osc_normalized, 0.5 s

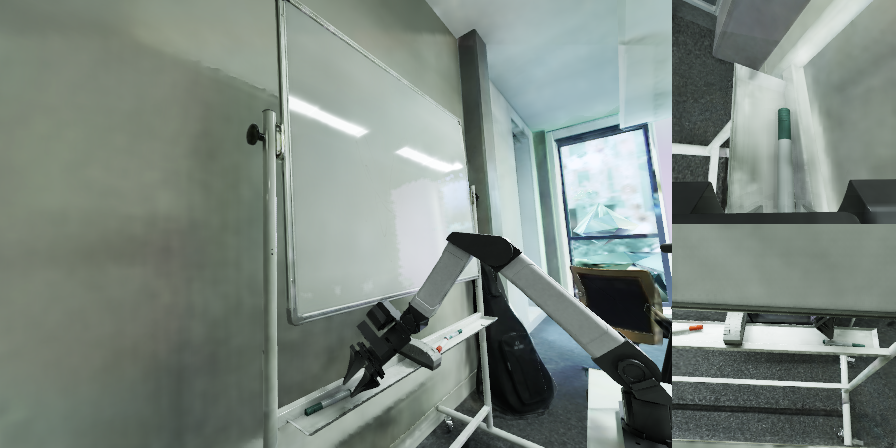R 525 147 40, 46 70 -55, 83 -12 54, 33. Camera 39 686 392, 69 -72 10, -72 -70 -3

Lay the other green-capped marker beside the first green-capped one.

[0.041, 0.029, -0.069, 0.012, 0.011, 0.007, 0.11]
